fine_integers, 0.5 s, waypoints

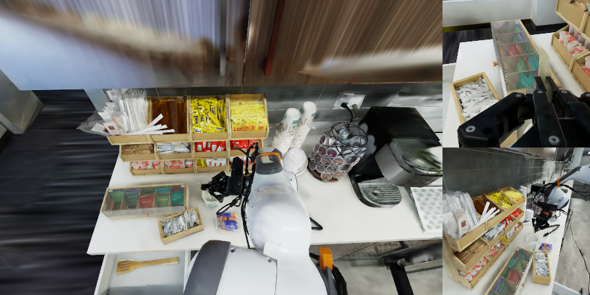R 535 61 195, 10 93 -36, 99 -12 -4, 8. Camera 160 -2 943, 61 0 -79, 1 -100 1
53498,6060,19545,-15878,-13660,-10545,771

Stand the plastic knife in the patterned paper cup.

54962,4506,13128,-16108,-13658,-11050,27
